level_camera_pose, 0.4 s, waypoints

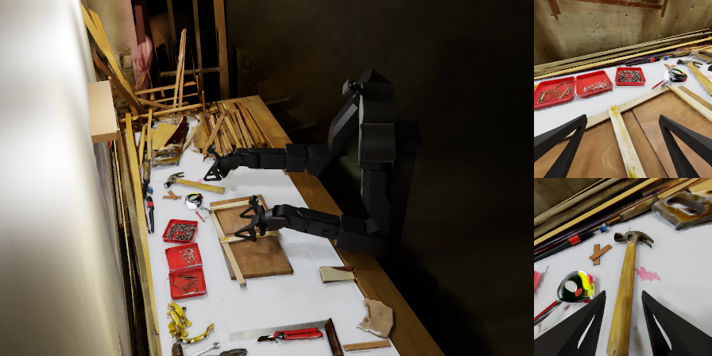R -248 1162 1714, -80 60 5, 18 16 97, 50. L -95 1133 1361, -93 35 14, 14 -2 99, 99. Camera 1228, 0 56 83, 100 0 0
R438790678420560505518516597050 L476783590407535514514498599099

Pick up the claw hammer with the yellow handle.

R438791680420560506519516597050
